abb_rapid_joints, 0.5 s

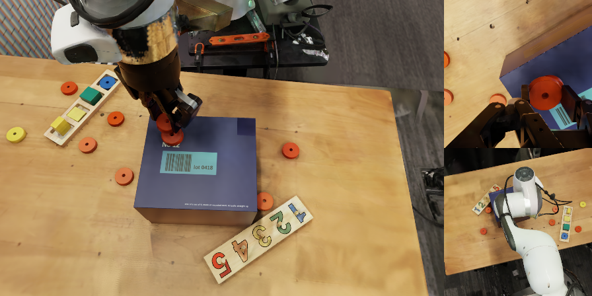R joints -4 11 -7 -109 1 120 22, 595 -115 160, 0 1 -100, 56 83 1, 36. Camera 847 -32 556, -45 1 -89, 2 100 1
MoveAbsJ [-4.5,10.8,-6.9,-108.7,1.3,120.5,21.7], vmax, fine, tool0;
g_MoveTo 35.6;

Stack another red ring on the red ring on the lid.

MoveAbsJ [-4.1,13.0,-6.6,-106.7,0.9,120.5,24.0], vmax, fine, tool0;
g_MoveTo 0.4;
